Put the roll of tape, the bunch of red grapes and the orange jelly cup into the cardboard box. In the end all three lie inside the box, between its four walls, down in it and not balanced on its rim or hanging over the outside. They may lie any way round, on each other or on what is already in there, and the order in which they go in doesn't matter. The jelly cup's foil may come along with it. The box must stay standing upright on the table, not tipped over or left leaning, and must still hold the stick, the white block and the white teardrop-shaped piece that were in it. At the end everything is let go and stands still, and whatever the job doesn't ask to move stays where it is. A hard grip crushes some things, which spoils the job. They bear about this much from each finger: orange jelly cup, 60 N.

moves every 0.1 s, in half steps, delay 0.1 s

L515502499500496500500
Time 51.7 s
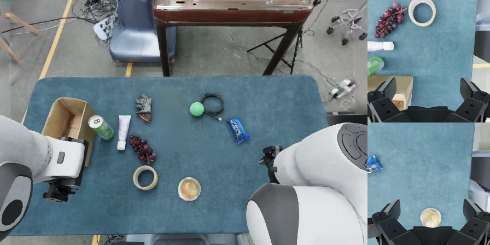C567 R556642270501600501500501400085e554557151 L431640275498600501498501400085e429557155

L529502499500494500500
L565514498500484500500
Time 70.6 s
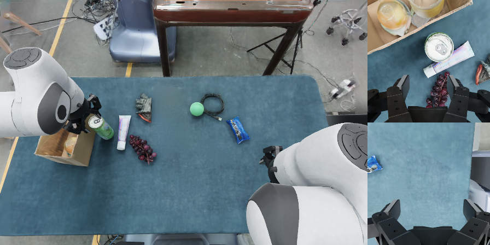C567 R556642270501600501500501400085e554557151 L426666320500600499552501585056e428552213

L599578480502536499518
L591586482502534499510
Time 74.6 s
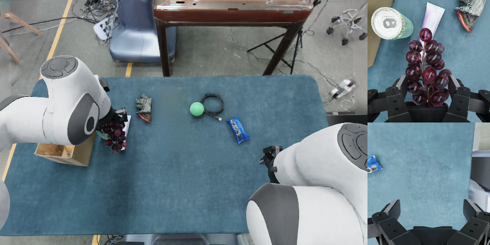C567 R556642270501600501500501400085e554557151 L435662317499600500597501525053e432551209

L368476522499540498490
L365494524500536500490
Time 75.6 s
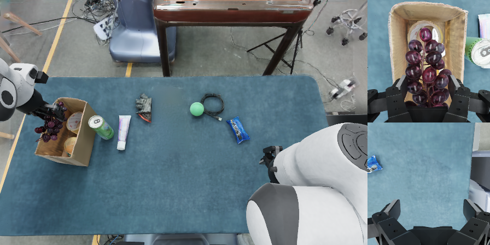C567 R556642270501600501500501400085e554557151 L388662325501600500600499491053e419554219

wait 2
L496502501
hold
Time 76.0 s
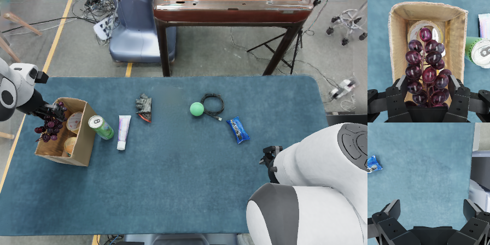C567 R556642270501600501500501400085e554557151 L388663325501600499600499491053e418554219

hold
hold
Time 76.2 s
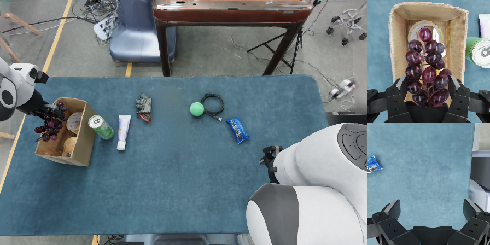C567 R556642270501600501500501400085e554557151 L388663325500600499600500491053e418555219

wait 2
L500512500
L500524500
L498554501501498502490
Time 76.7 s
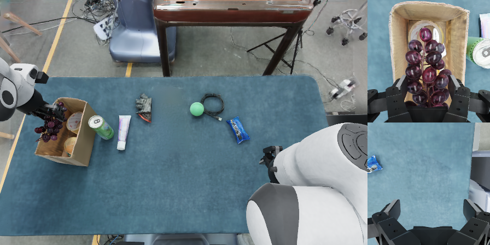C567 R556642270501600501500501400085e554557151 L388664325500600499600500491053e418555220

L497576499
L500582500
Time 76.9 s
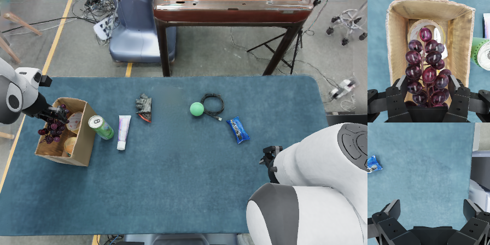C567 R556642270501600501500501400085e554557151 L388672325500600499600500492053e416556223

L500572500
L499548503
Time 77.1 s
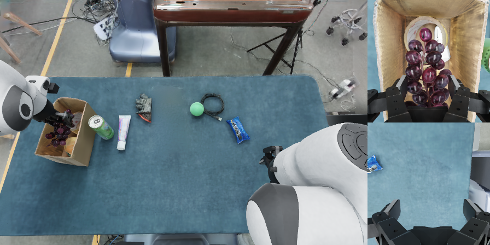C567 R556642270501600501500501400085e554557151 L388681325500600499600500492053e414558226

L500534500
L500524500
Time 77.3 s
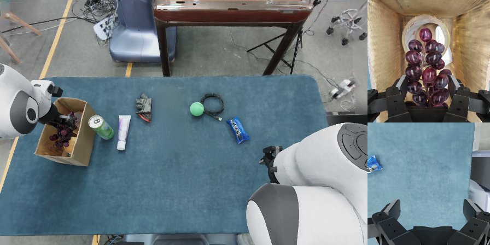C567 R556642270501600501500501400085e554557151 L388684325500600499600500492053e413559228

L500522500
L500512500502500499515
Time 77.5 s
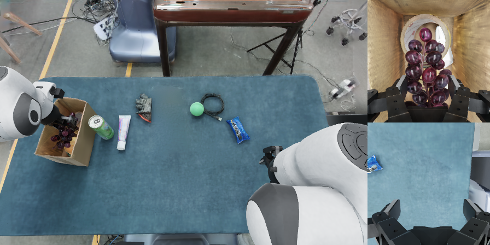C567 R556642270501600501500501400085e554557151 L388687325500600499600500492053e413560229

L500504500502500499515
L501496497500500500515
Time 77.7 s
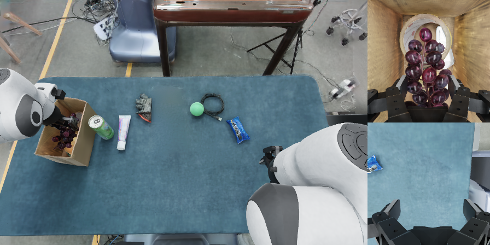C567 R556642270501600501500501400085e554557151 L387687326500600500600500492058e412560230

L501498497500500500510
hold
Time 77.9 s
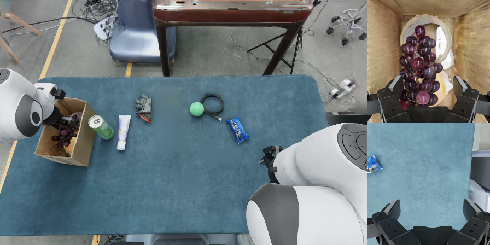C567 R556642270501600501500501400085e554557151 L387687326500600500600500492068e413560230

hold
hold
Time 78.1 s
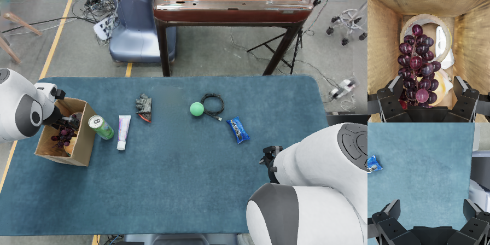C567 R556642270501600501500501400085e554557151 L388687325500600500600500492068e413560229

hold
hold
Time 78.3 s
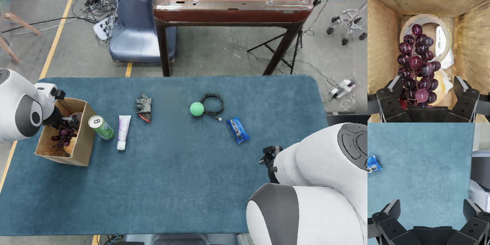C567 R556642270501600501500501400085e554557151 L388687325500600500600500492068e413560229

hold
L500482500
L500466500
L501420497500500500517
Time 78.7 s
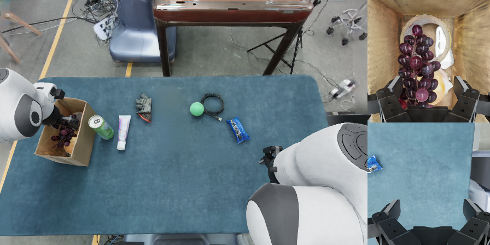C567 R556642270501600501500501400085e554557151 L387684325500600500600500492068e414559227

L502390499499500498517
L502372499497500499514
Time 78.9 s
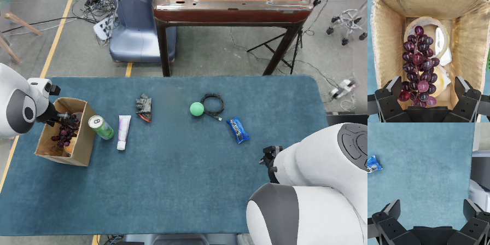C567 R556642270501600501500501400085e554557151 L388673325500600501600500492080e417556223

L502378499497500499505
L500420500
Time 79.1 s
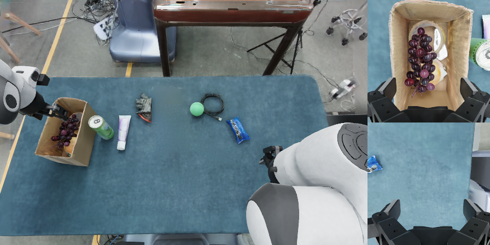C567 R556642270501600501500501400085e554557151 L388659325500600500600500492085e419554218

L499452498
L499486498
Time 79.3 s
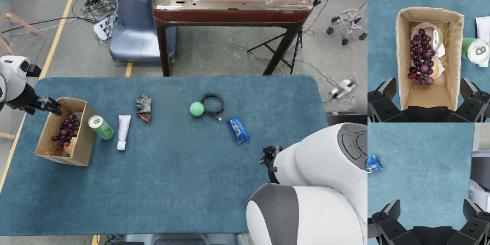C567 R556642270501600501500501400085e554557151 L388654325500600500600500492085e420553216

hold
hold
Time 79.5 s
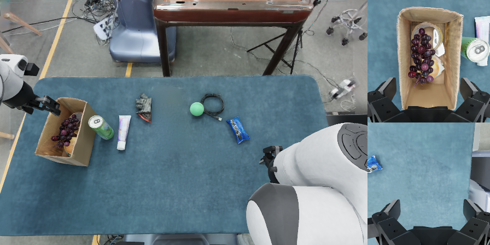C567 R556642270501600501500501400085e554557151 L388653325500600500600500492085e420553216

hold
hold
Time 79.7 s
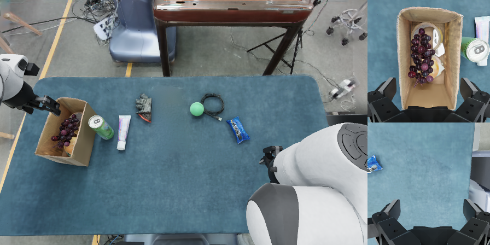C567 R556642270501600501500501400085e554557151 L388653325500600500600500492085e421553216

hold
hold
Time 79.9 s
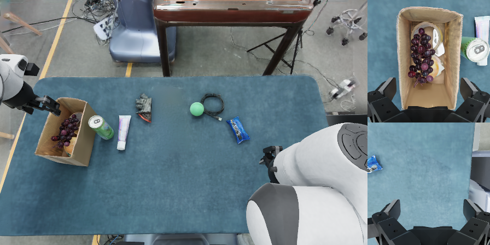C567 R556642270501600501500501400085e554557151 L388653325500600500600500492085e421553216

hold
hold
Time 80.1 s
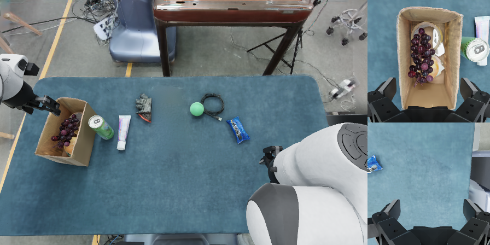C567 R556642270501600501500501400085e554557151 L388653325500600500600500492085e421553216

hold
hold
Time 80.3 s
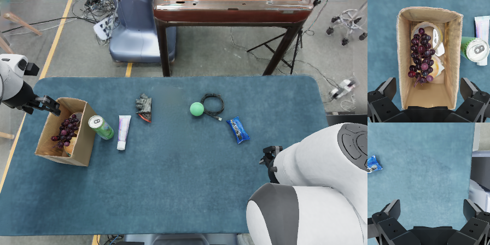C567 R556642270501600501500501400085e554557151 L388653325500600500600500492085e420553216

hold
hold
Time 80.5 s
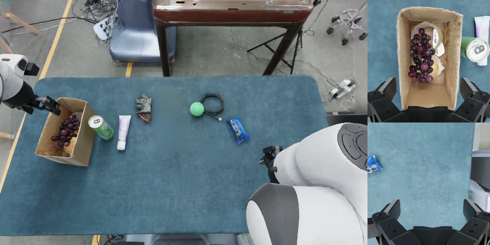C567 R556642270501600501500501400085e554557151 L388653325500600500600500492085e420553216

hold
hold
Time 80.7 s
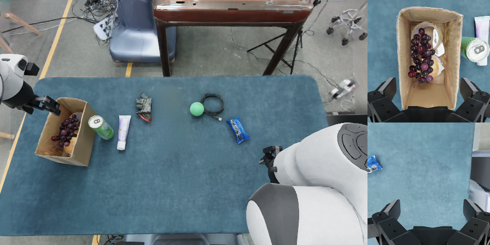C567 R556642270501600501500501400085e554557151 L388653325500600500600500492085e420553216

done
